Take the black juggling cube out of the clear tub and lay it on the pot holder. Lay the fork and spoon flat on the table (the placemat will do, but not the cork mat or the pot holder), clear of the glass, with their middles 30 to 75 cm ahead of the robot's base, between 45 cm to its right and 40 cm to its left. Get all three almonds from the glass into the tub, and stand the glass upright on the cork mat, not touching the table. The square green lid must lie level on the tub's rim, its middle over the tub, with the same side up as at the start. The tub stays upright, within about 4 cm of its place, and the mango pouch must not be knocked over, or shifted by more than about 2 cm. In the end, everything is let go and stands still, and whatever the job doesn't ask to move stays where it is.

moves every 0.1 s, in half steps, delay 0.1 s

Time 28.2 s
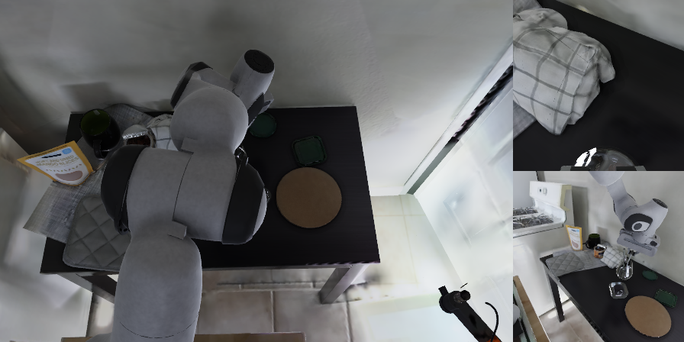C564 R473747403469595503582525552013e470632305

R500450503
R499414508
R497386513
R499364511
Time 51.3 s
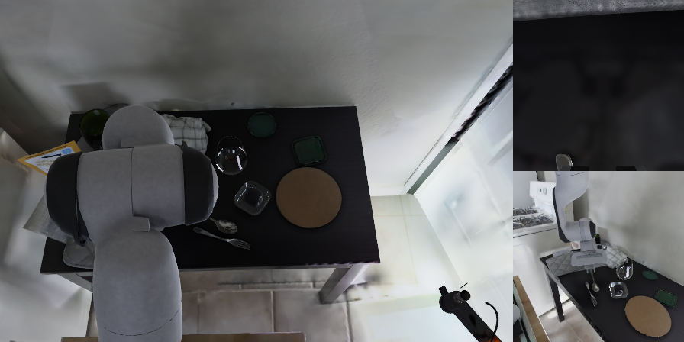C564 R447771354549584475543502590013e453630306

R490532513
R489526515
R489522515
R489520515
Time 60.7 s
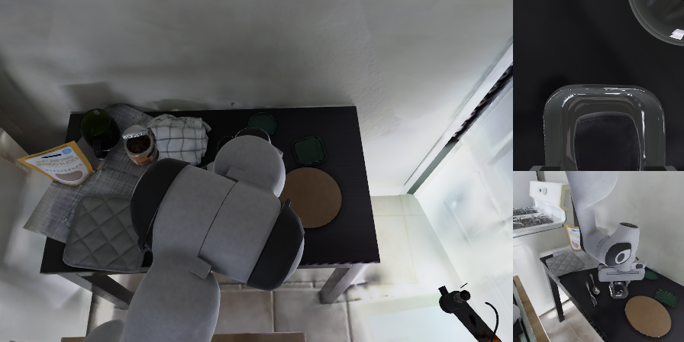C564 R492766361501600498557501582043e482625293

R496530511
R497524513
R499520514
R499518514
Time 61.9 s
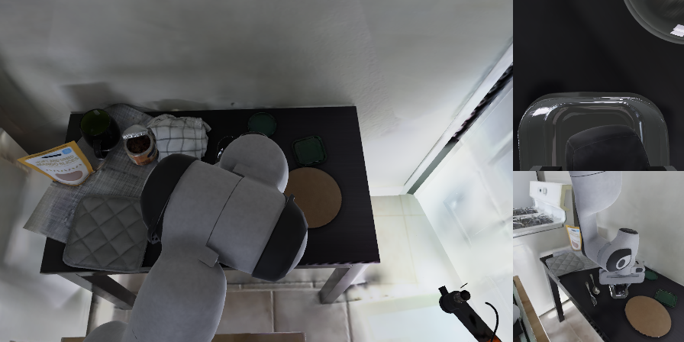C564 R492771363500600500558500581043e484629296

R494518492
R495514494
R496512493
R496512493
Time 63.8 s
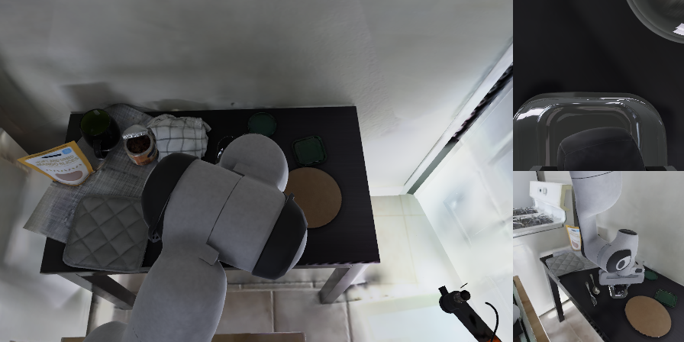C564 R492772363500600501558499582043e484630297

R495492488
R501492492
R505494496
R508494501
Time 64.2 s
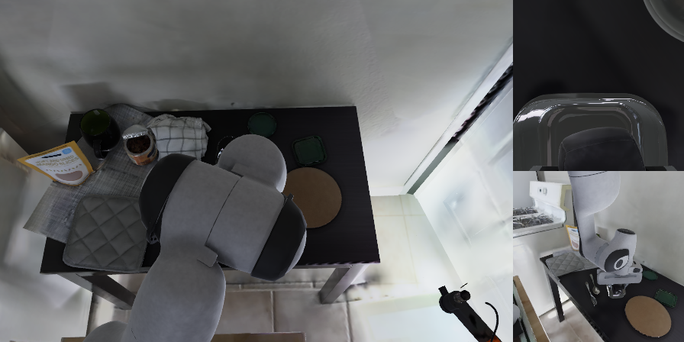C564 R490772361499600499557501582043e483629296

R508494504
R505494506
R504494507
R501496507
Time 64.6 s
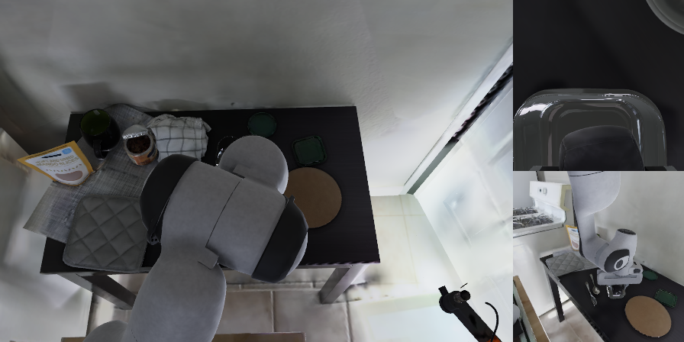C564 R491772361499600499558501581043e484629296

R502498506
R501500504
hold
hold
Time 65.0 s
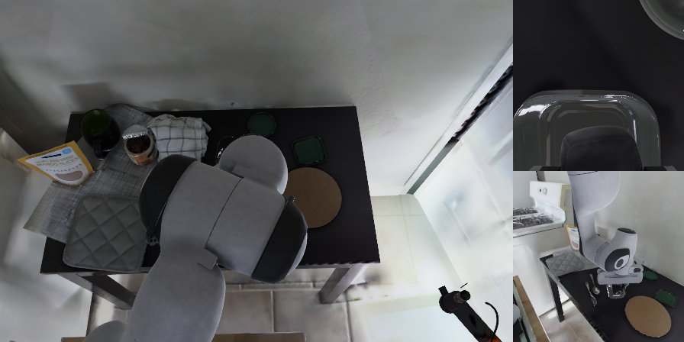C564 R491771361500600500558500582043e483628296

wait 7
R500504503505500496507
R498506501511500491507
R498508501515500487505
R494512499520504486500
R489512496521504488500
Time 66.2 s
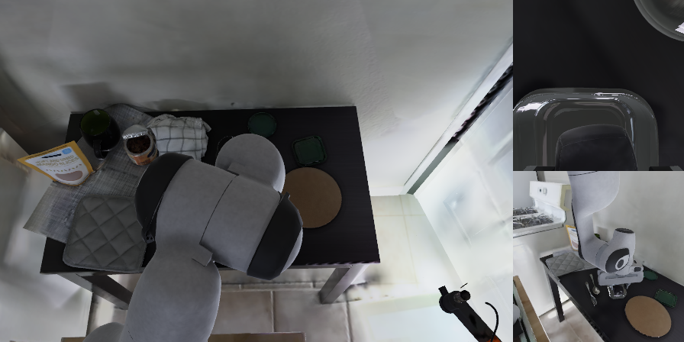C564 R492771362504600504556494583049e481629297

R488512495522504489500
R489512493522504489500
R492512494522504489500
R491514495522504489500
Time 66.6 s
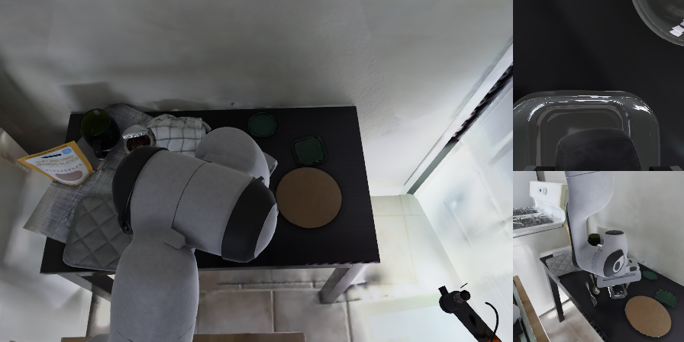C564 R492772362512598514555482582049e472629302

R491514495521504488500
R491512495516504492500
R493510495510506497500
R499508496507508499500
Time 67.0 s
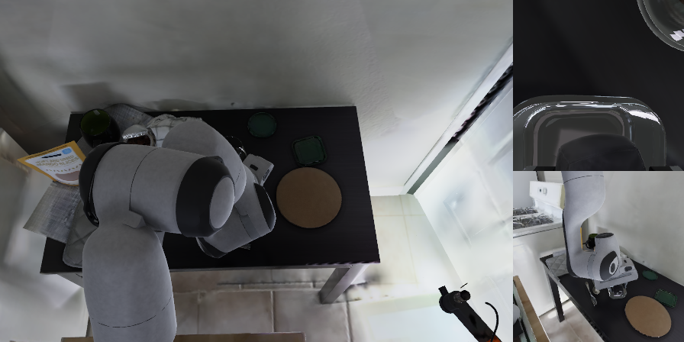C564 R491773362517596522552472581049e460632308

R505504496507508502500
R505504496505508503500
R503506495505508503500
R501506494504508502500
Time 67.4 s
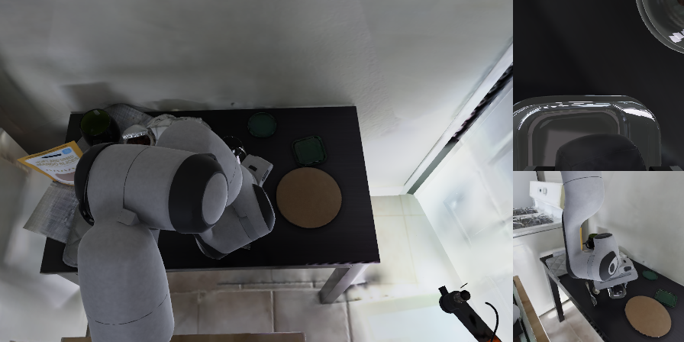C564 R491773362518596523553471580049e457633309

R501506494
R499504496
R497502497
R496502498
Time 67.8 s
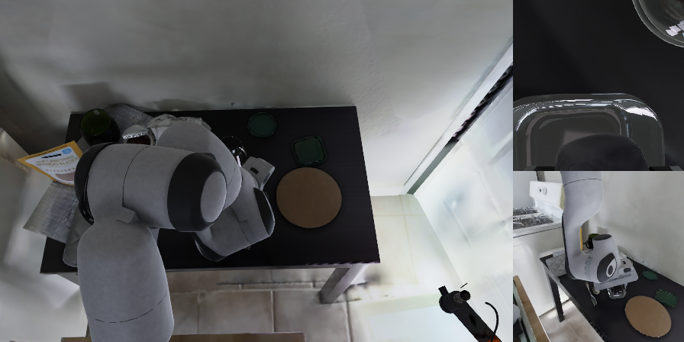C564 R491774362518595525555470578049e457634310

R496502498
hold
hold
hold
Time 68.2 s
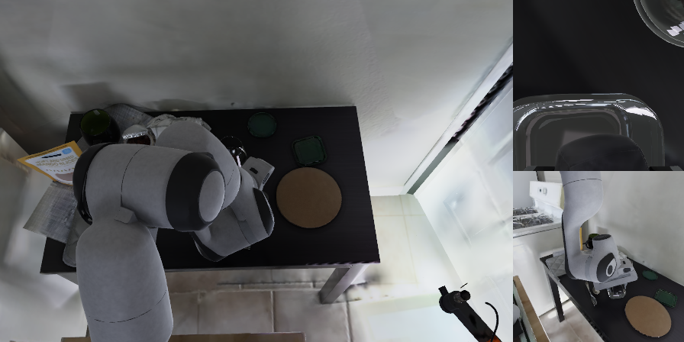C564 R491774362518595525555470578049e456634310

hold
R500502500498500501478
R500502500498500501478
R500500500500500500489
R501496504500498500490
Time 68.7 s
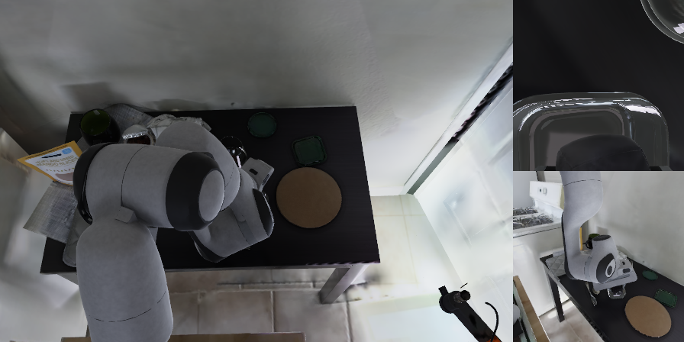C564 R491774361518595524555470578039e456634310

R501496504500498500490
R501496504500498500490
R501474504
R501452504
R494412502
R487374500
R463372487498494501490
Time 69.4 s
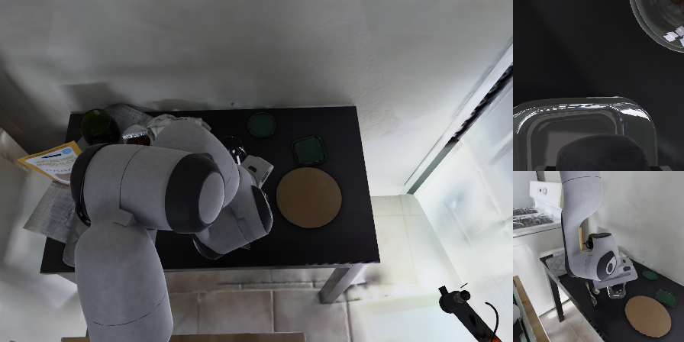C564 R490771363518595523556470577039e456631307

R440384475497492503490
R425408463494490502490
R413438458491486505490
R406458459490484503490
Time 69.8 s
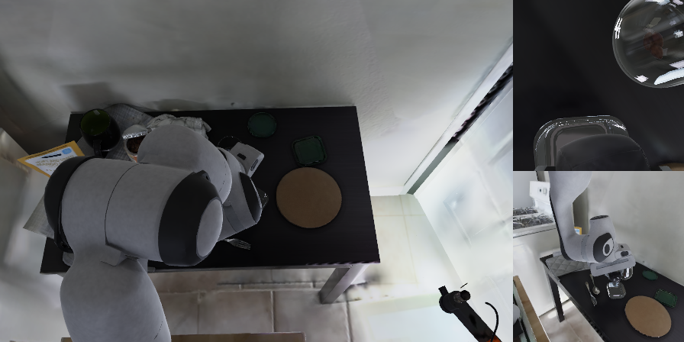C564 R482757362517596522555472578039e457620295

R404470463488482505490
R408478465490484503490
R411480468490486503490
R415480470491488502490
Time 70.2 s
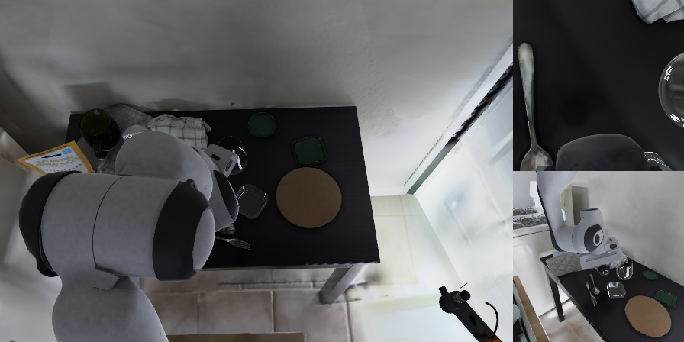C564 R467755358513598518549478584038e454615289

R412482469491490502490
R410482471493490504490
R409484469493490504490
R408486470493490504490
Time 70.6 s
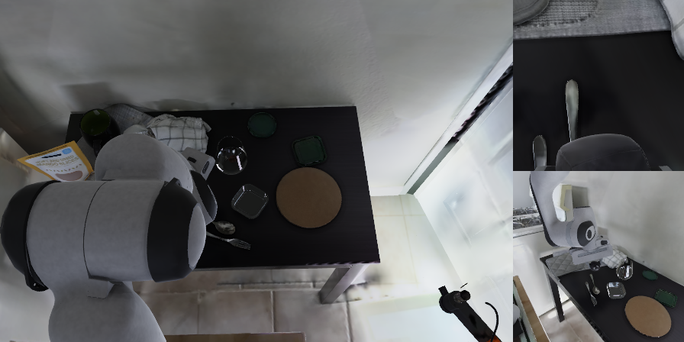C564 R453756354510599514545483588038e452614287

R410488471491490502490
R412488472493490504490
R412490472493488504490
R412492472493488504490
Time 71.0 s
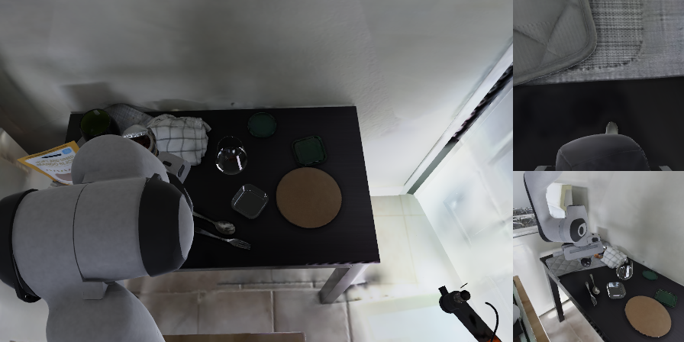C564 R438757351507599509541489591038e448614286

R414494472493488504490
R414496475493486504490
R414500478493486504490
R414502481493486504490
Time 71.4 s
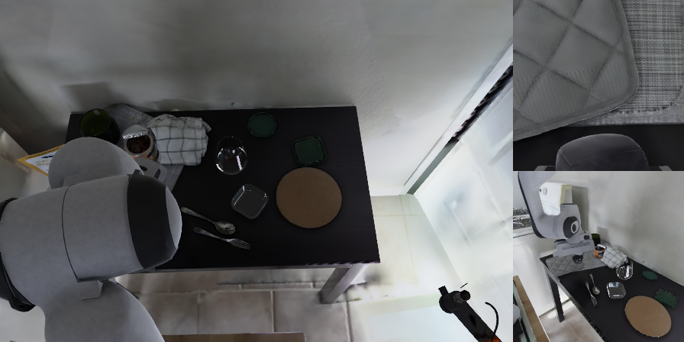C564 R423757347504600506536493593038e445614286

R413510484490486503490
R412516488490486503490
R415522492491486505490
R438520500493488504490
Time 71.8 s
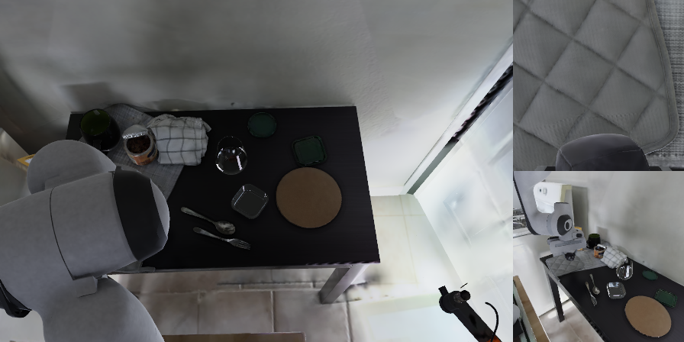C564 R410758342502600502531498595038e441614286

R457530505494492502490
R472536507497494500490
R479538510
R486530512
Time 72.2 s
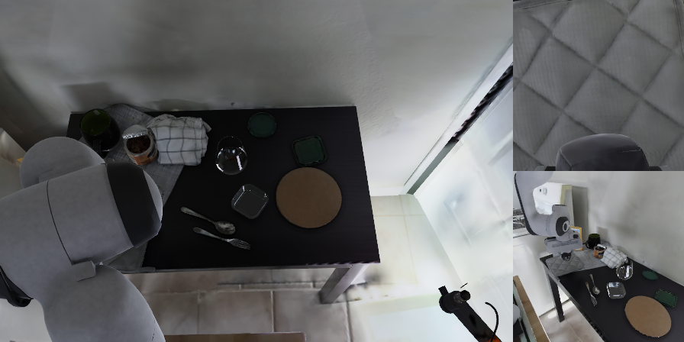C564 R402762340500600498527502596038e439617290

R492528515
R497524518
R500522518
R501522517
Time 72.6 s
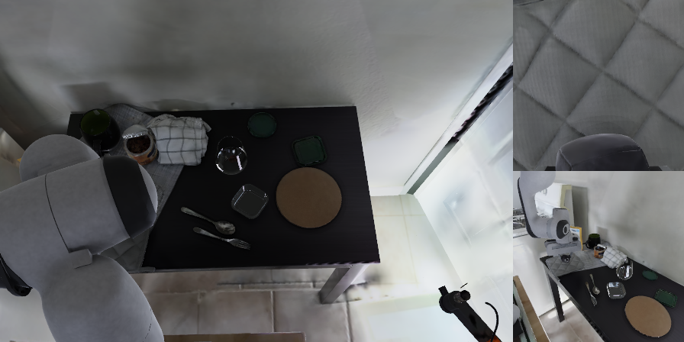C564 R401766340501600497527503596038e436620293

R500522516
R500522516
R500520516
R498514517
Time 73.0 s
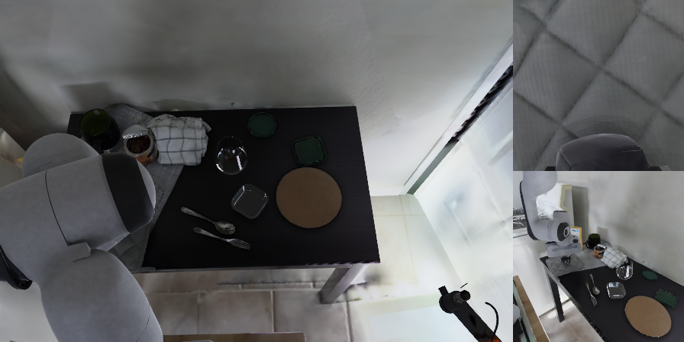C564 R401769340500600497527503596038e435622295

R500508518
R500504518
R501502517
R500500516
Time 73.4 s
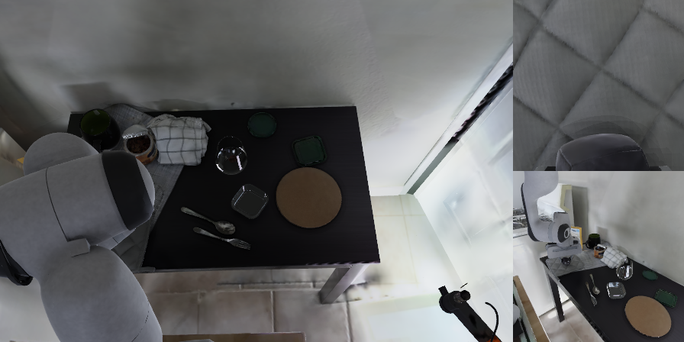C564 R401771340500600496528503596038e435623297

R500500516
R500500513
R499502508
R501502504
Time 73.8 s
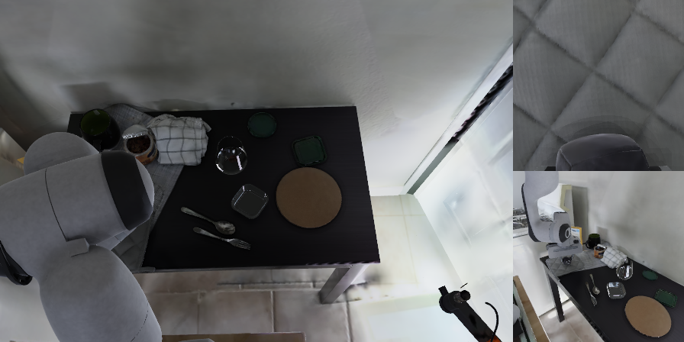C564 R401770341501600499526501596038e434623297

hold
hold
hold
hold
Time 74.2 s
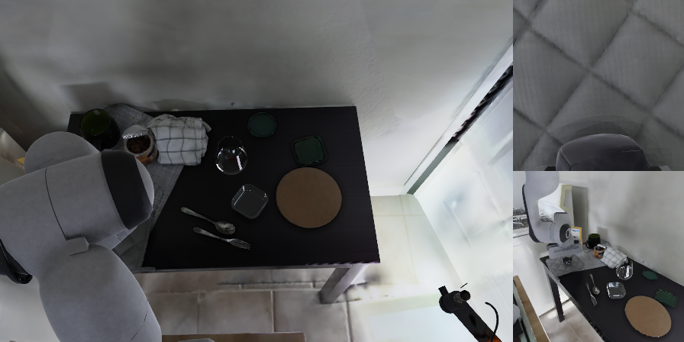C564 R401771342501600499526501596038e434624297

hold
R500498500500500500540
R500498500500500500540
R500498500500500500531
R499498498500500500510
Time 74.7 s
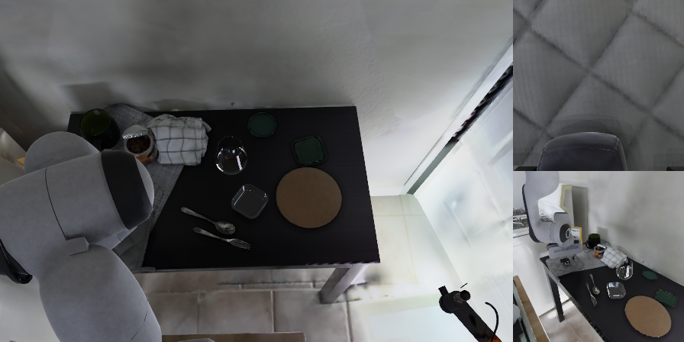C564 R401771342501600499526501596073e434623297

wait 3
R505454503
R509410508
R533402524495500488500
R560406538494498474500
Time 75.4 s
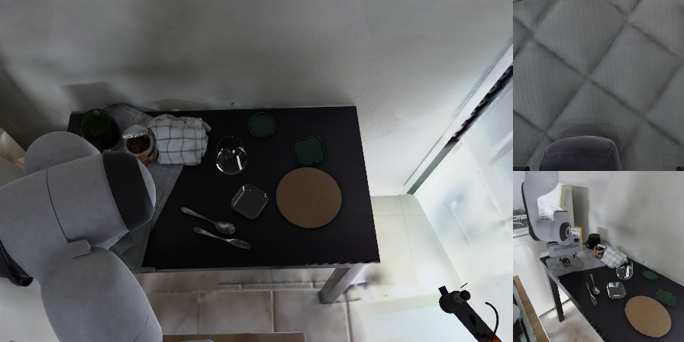C564 R400767343501600500526500597078e436622295

R568430537493498472500
R569454542493496472500
R573474546493494472500
R579484554491494471500
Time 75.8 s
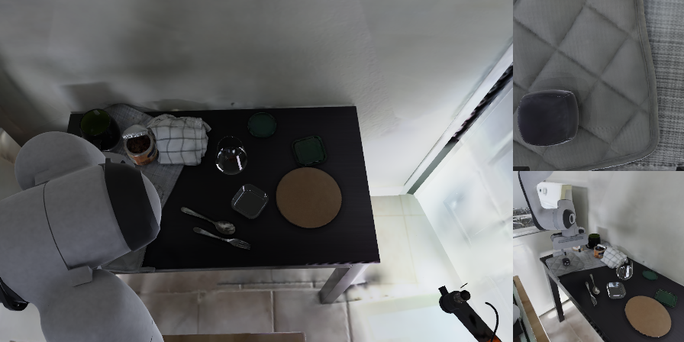C564 R409756350514599498527498596078e439616288

R581486560489494465500
R579488564486494462500
R559494552487494466500
R556498555487494466500
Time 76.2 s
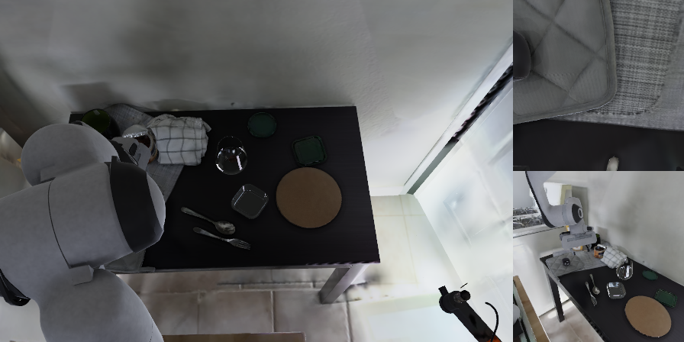C564 R422753358530595495525497597078e440617289

R559498555486494465500
R558498553487496466500
R562496558486498465500
R566494560488496463500
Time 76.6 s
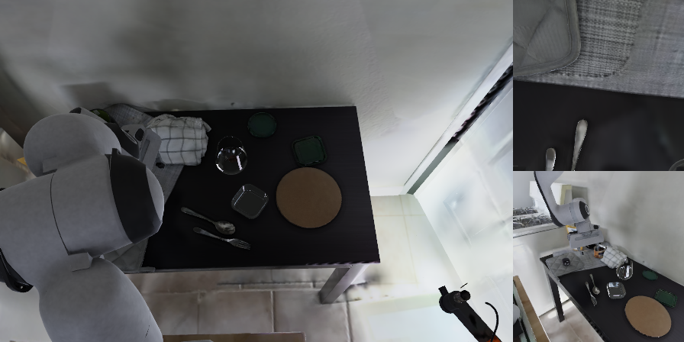C564 R431751366546589492523497597078e438620294

R560496556486496465500
R563494560485496463500
R566494560484496462500
R554496552485496466500
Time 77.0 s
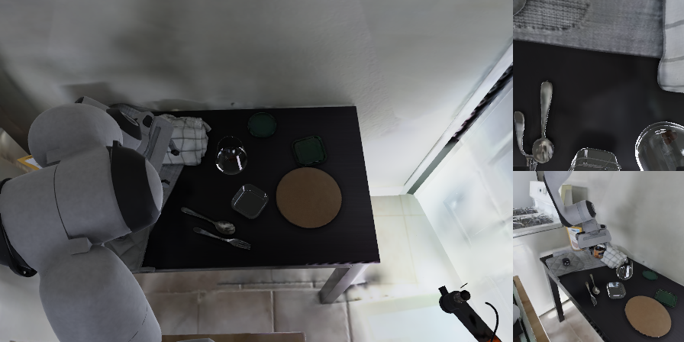C564 R441749374561579490522496598078e436624299

R556496555486496470500
R559494555484496472500
R562492555485498473500
R550492544486498477500
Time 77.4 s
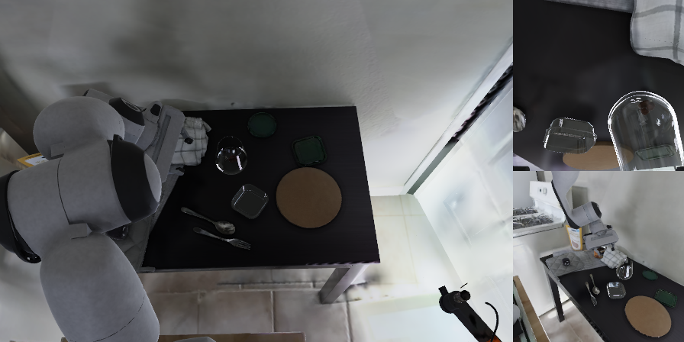C564 R450748382573568488520496598078e435630304

R543494539486498480500
R534496531486498480500
R530494527486498483500
R525496524487498485500
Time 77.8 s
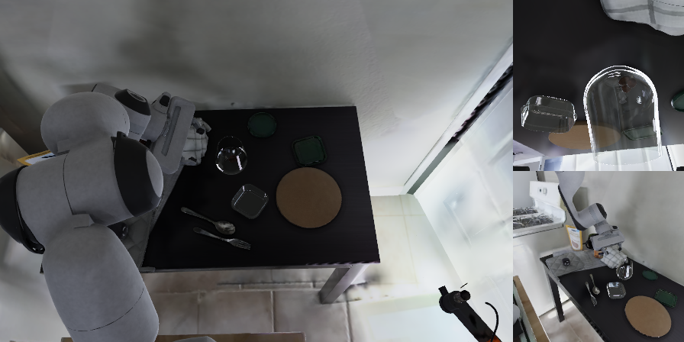C564 R457746388579560487520496598078e434635308

R522496520487498487500
R518496516488498489500
R516496513488500489500
R516496510488500489500
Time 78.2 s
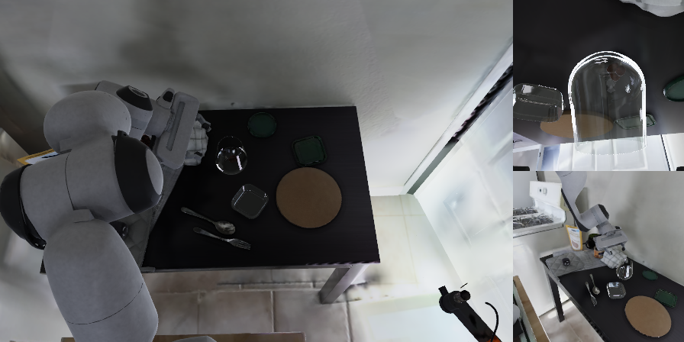C564 R460746392582555486519496598078e433638310

R516496510487500490500
R513498510488500492500
R511500507488500495500
R507500502489500496500
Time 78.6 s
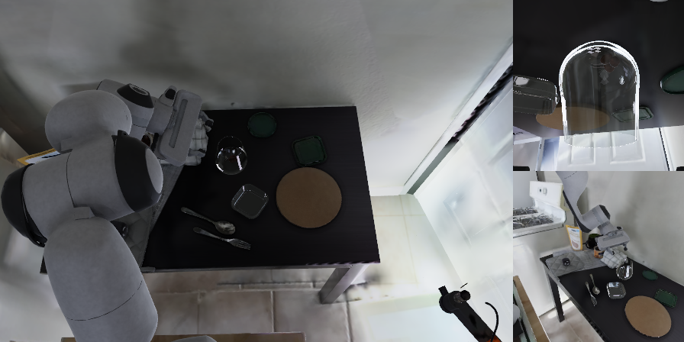C564 R462745394585551486519497598078e433640311

R504500499490500498500
R502498496490500498500
R502498496490500498500
R502498496490500498500
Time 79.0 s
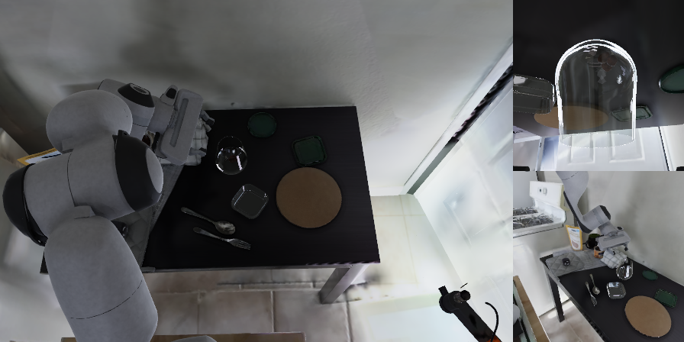C564 R463745394585551485519497598078e432640312

R500500497492500499500
hold
hold
hold
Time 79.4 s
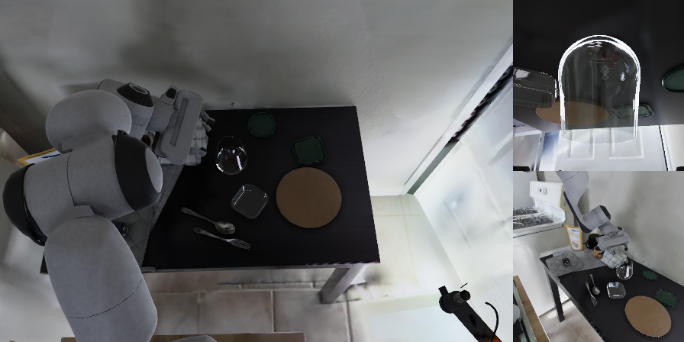C564 R463745394586549484518500598078e432641312

hold
hold
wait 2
R515514493
R532526489
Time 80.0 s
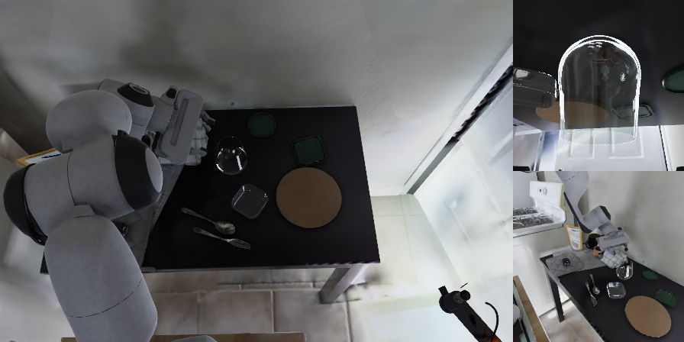C564 R463745394586549484518501598078e432641312

R545536486
R551542483
R540538485
R537532488
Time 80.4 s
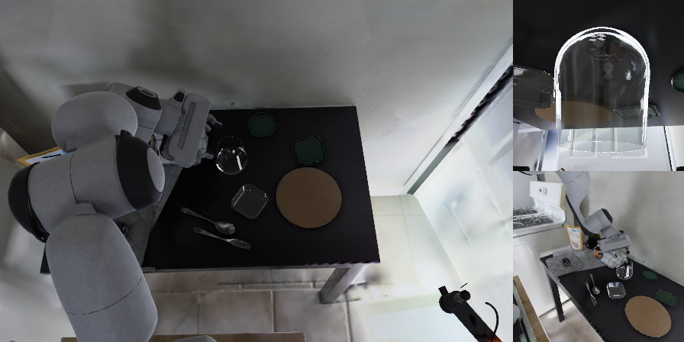C564 R468749393586548482519502598078e433643313

R531526490504498505500
R529522491504496505500
R523516494505496503500
R520516493505496503500
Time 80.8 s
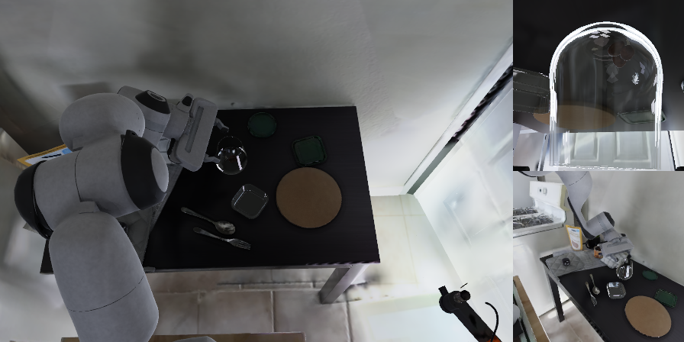C564 R472752392585548481520503598078e434644314

R522516495504496502500
R523516494504496502500
R526518494504496502500
R526518494504494502500
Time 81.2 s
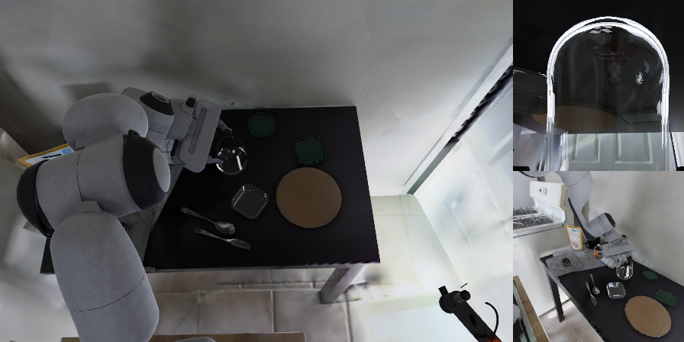C564 R474753391585549480521503598078e434644315

R520516496506494501500
R516512497506494501500
R512510498506494501500
R510508499506494501500
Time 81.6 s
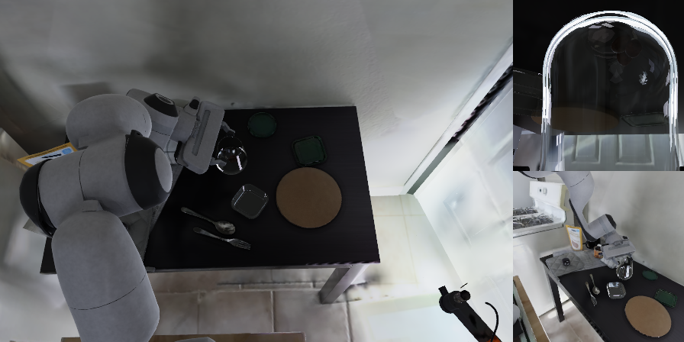C564 R476754391585549480521503598078e435645315

R510508499507494502500
R510508499507494502500
R507506496504496502500
R503502495
R499498496
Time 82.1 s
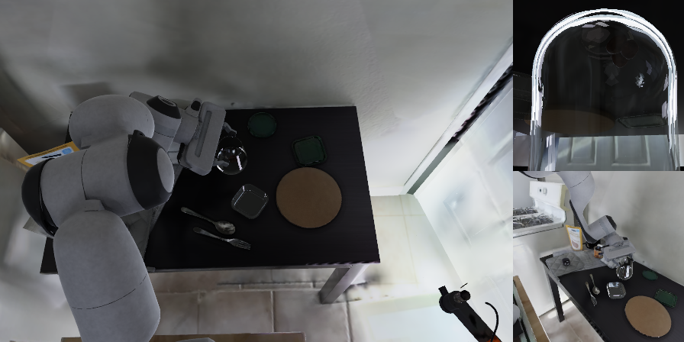C564 R477755391586549483519502598078e436645315

R496494498
R496492498
R496492498
R499494498
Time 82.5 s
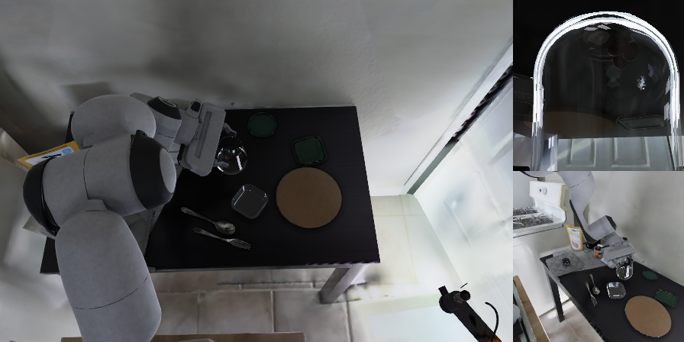C564 R477756391585550483519501598078e436644315

hold
hold
hold
hold
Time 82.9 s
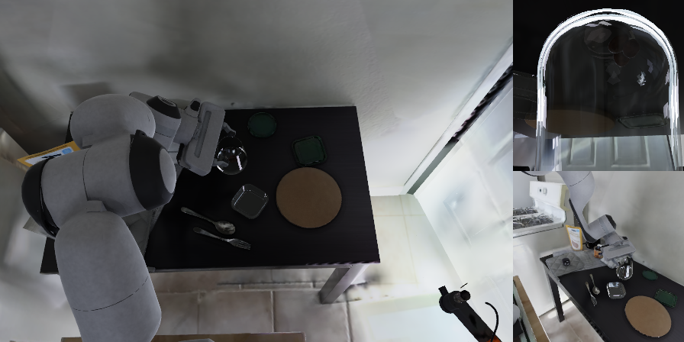C564 R477755390585550483519501598078e436643315

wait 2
R500502500500500500491
R500502500500500500491
R500502500500500500483
R500502500500500500491
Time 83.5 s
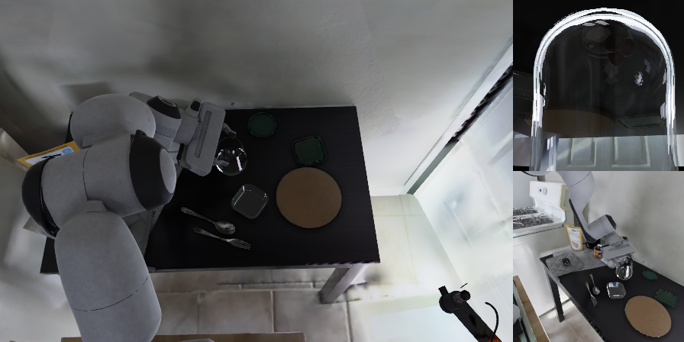C564 R477755390585550483519501598073e437643315

R500502500500500500491
R502478499500500500491
R500456497
R501452486503500513490
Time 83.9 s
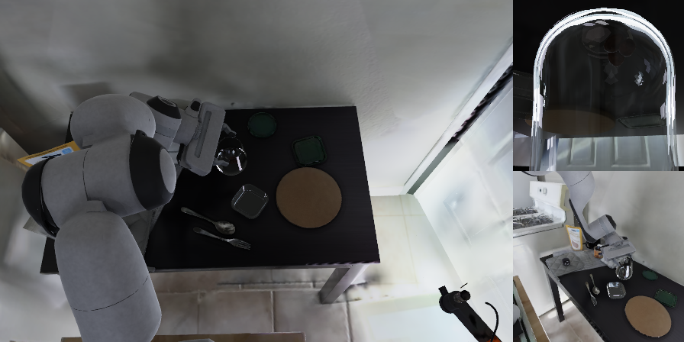C564 R477755390585550483519501598073e437643314

R504448473505500527490
R507460455506500542490
R510470437507500552490
R506478430506502557490
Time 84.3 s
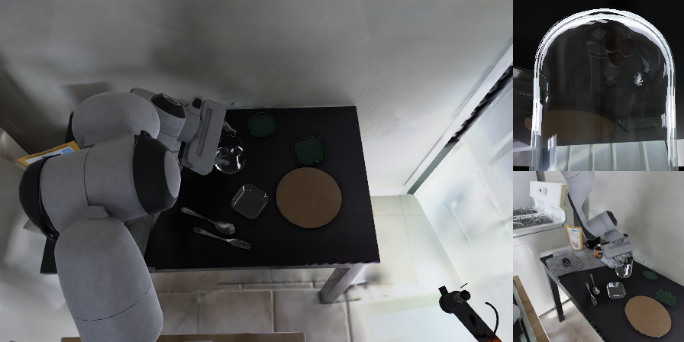C564 R477751389580559486517499599073e440636310

R502484431506504560490
R499484433506504560490
R497486437508502559490
R497486440508502559490
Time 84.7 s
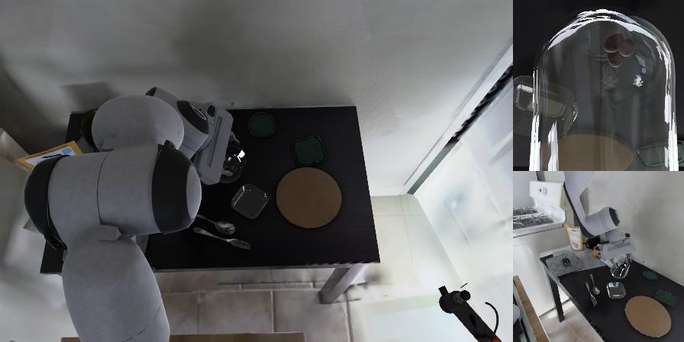C564 R479751380560579489517500598073e449626302

R498488442509502558490
R498488442509502558490
R499486443511502556490
R501486442511502556490
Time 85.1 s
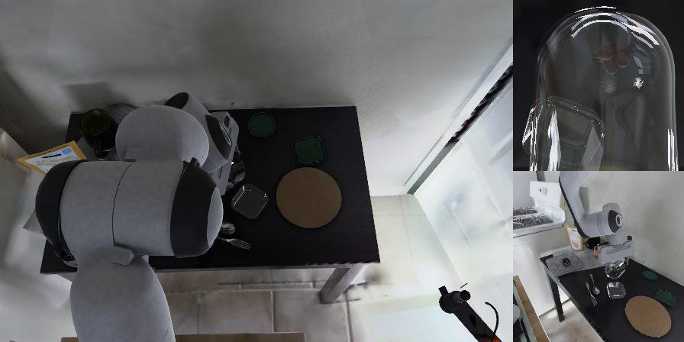C564 R479752372535593492518501598073e457620295

R502486443511502556490
R503490451512502555490
R506492461512502555490
R509500474514502554490
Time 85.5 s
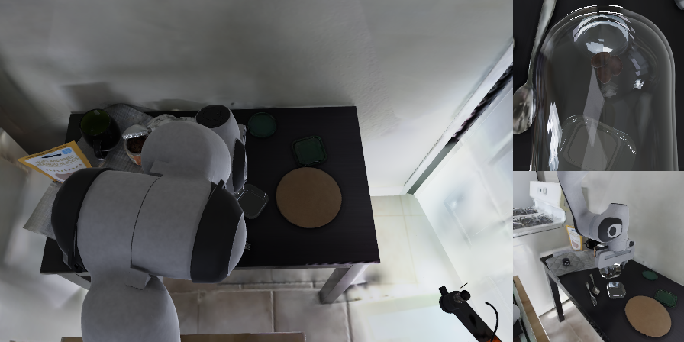C564 R479753364506600496518503598073e465617289

R511504485514500554490
R512510495514502554490
R513516503514502554490
R511524507511502556490
